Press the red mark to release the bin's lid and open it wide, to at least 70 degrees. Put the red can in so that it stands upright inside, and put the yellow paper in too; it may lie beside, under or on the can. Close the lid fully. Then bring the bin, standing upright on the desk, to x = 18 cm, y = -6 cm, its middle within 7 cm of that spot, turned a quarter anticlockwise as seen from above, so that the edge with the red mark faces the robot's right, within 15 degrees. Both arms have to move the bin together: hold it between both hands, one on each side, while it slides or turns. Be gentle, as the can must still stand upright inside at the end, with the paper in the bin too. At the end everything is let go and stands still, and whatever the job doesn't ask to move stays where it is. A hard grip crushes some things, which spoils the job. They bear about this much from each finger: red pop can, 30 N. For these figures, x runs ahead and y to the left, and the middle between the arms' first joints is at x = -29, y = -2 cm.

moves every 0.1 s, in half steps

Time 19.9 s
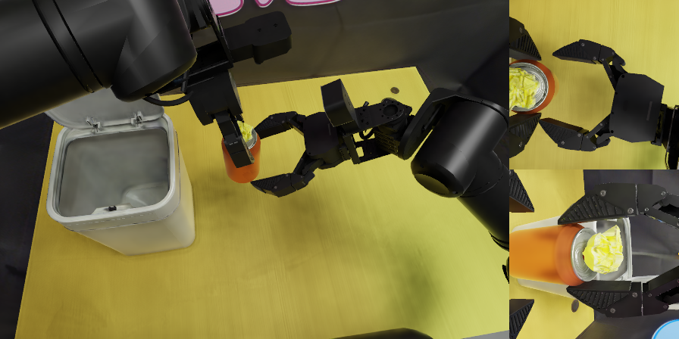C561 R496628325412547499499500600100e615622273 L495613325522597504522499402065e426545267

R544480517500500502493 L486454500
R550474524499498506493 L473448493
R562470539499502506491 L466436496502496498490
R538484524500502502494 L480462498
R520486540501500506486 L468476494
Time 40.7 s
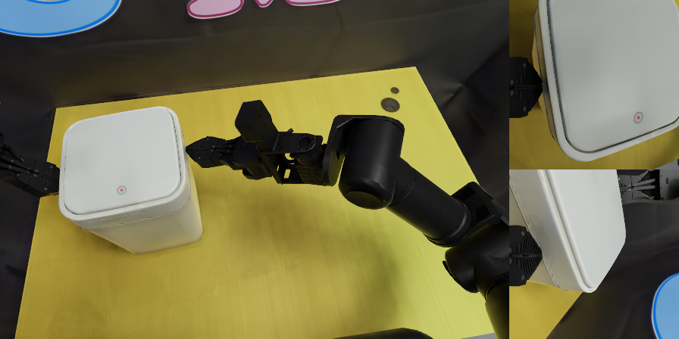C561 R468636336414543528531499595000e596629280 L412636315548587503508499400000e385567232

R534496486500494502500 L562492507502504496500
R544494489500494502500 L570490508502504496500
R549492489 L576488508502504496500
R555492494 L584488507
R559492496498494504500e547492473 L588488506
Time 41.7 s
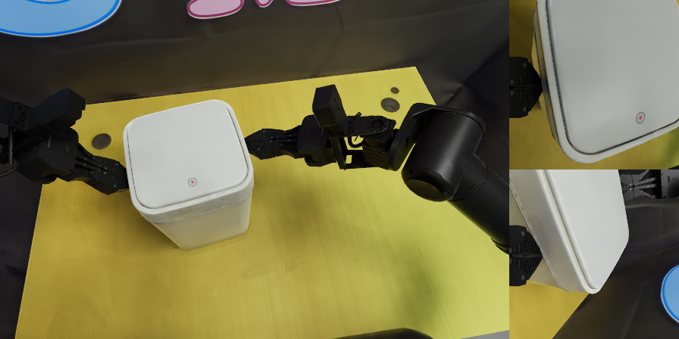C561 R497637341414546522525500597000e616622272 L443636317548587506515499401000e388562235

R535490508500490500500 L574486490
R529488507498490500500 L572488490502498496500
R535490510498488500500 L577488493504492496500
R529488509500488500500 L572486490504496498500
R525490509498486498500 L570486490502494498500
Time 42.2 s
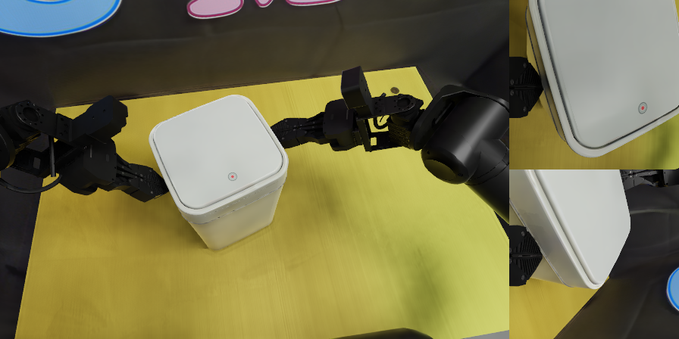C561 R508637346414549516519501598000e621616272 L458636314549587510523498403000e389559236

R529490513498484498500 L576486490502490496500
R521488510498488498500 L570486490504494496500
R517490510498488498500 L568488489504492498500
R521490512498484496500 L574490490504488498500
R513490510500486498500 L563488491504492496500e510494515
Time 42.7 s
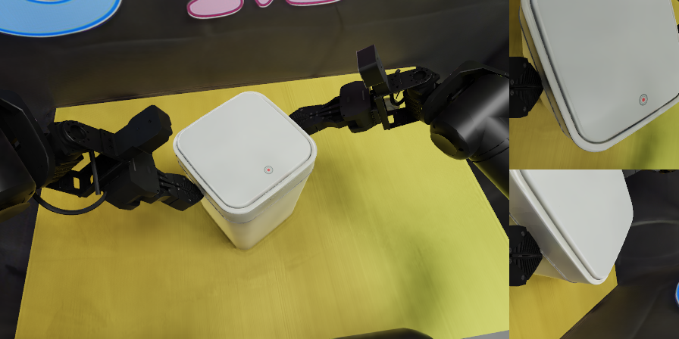C561 R517637352416553507510501600000e620612276 L475636310548586516533498406000e393555240

R507490513500484498500 L561488491504490496500e510496517
R506490515500482496500 L572490488502486496500
R501490510500486496500 L557490490504492498500
R495490509500486496500 L553490494504488498500
R492492513501482494500 L565492491504480496500
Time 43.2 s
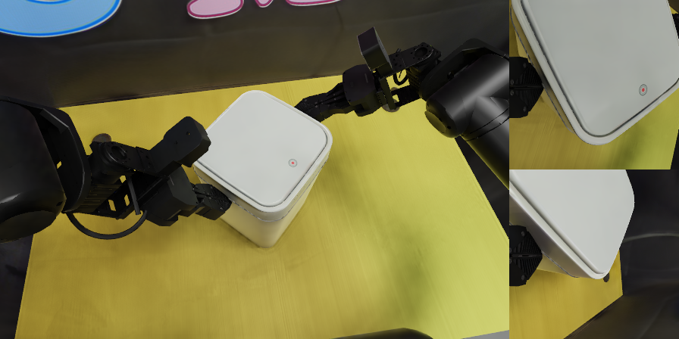C561 R520636357418558498498500600000e615609282 L488636306546586523547498412000e396552244

R482492516501478494500 L570492490504482496500
R474492515503478494500 L563490491504482496500
R464494514503480494500 L555490494504480496500
R460494512503480492500 L549490497506480497500
R457494507505480492500 L546490501506480497500
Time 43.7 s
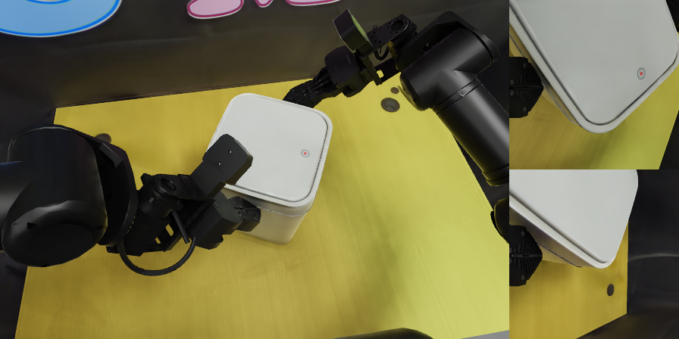C561 R515637362424564487482498598000e602605292 L501636302541585532563499422000e402548250

R457494505505480494500 L546490503504482496500
R458494501504482496500 L542490507504482496500e521500527
R460494502504482496500 L539490510506482497500e521502527
R464494498502482496500 L539490512505484494500
R464494496502484496500 L537490512504484496500
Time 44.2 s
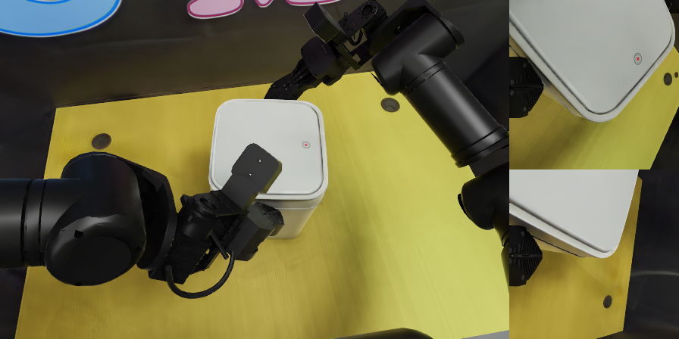C561 R506636364430568480468495595000e590601297 L510636301536584539574499433000e408547256

R468494494504486496500 L531490513504484498500
R471494493504488496500 L529490513504488496500
R477496493502490498500 L523490515504490496500
R479496492502490500500 L521490514504490498500
R485496490500492500500 L515490514504492498500
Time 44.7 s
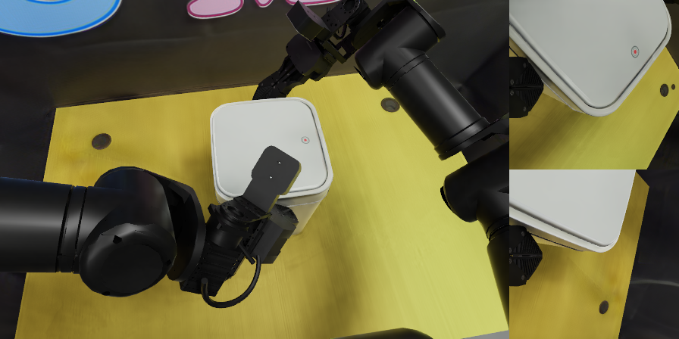C561 R501636364433570477461493592000e583599300 L515636302533584543580500440000e414546260

R491498491500494498500 L511490511504494496500
R492498501e485480506 L510492503
R491496511e473474509 L509492493
R493498523 L510494481
R496496532 L509498471
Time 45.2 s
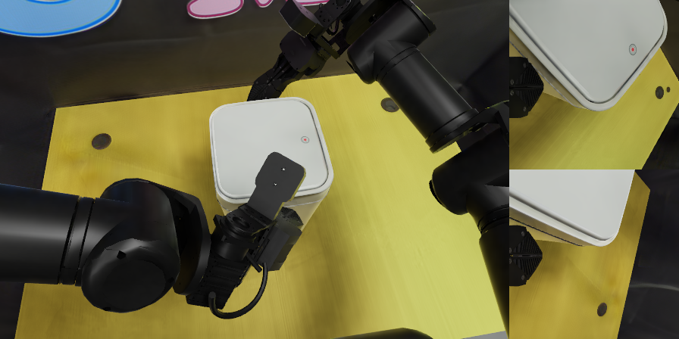C561 R499636367434571475458493591000e578595301 L516635300532583546581500442000e414545259

R517470524 L489472475
R539442514 L466446478
R565420509 L443424484
R580412503 L428422482
R589412498 L417424485
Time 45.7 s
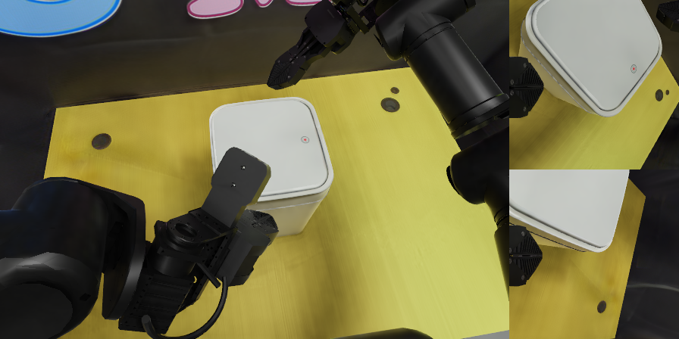C561 R512622368434571474458494591000e582588301 L503621293532583545581500441000e401545243

R589416492 L413428486
R577430493 L426438492
R563442495e547462489 L438448495
R534466498e527470493 L468470498
R520490504 L494488503
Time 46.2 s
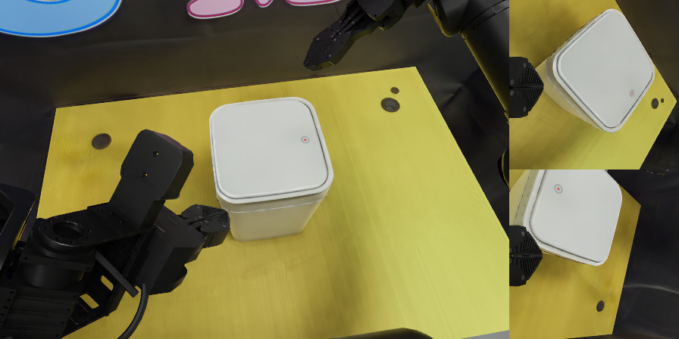C561 R526609366434571475459493591000e593582299 L488610291533583546581500442000e390551227

hold
hold
R502496502
hold
hold
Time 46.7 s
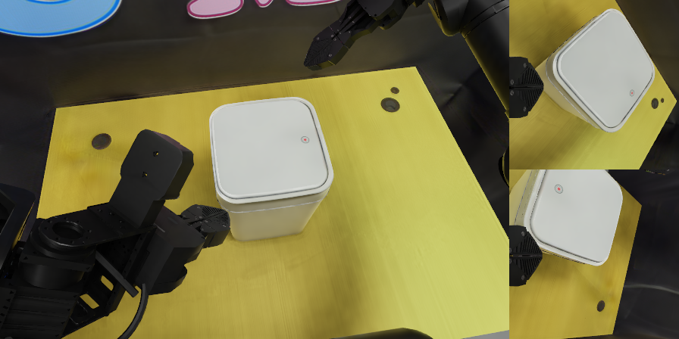C561 R526608366434571475459493591000e593581299 L488610291533583546581500442000e390551227

hold
hold
hold
hold
hold
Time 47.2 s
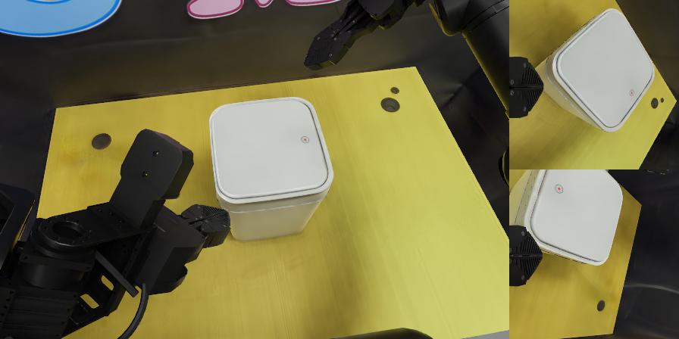C561 R527608366434571475459493591000e593581299 L488610291533583546581500442000e390551227

hold
hold
hold
hold
hold
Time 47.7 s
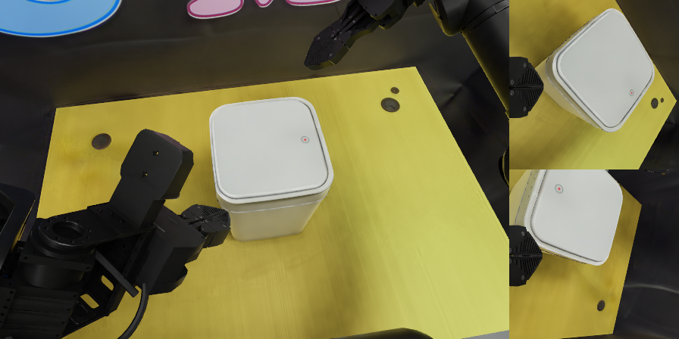C561 R527608366434571475459493591000e593581299 L488610291533583546581500442000e390551227

done
